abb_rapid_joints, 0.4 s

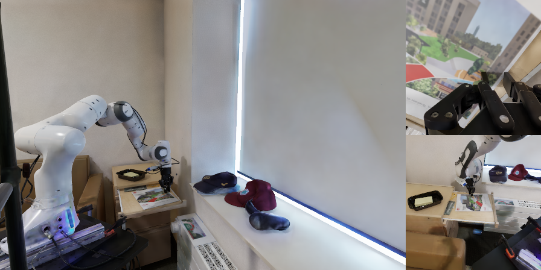R joints 14 60 -14 -84 7 139 90, 679 0 -27, -7 -14 -99, 100 -4 -6, 26. Camera -377 -814 531, 88 45 -13, 46 -89 1
MoveAbsJ [13.8,60.2,-13.9,-84.4,7.1,138.6,90.5], vmax, fine, tool0;
g_MoveTo 26.3;

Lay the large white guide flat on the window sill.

MoveAbsJ [14.6,57.9,-14.0,-88.5,7.2,140.1,90.8], vmax, fine, tool0;
g_MoveTo 26.5;
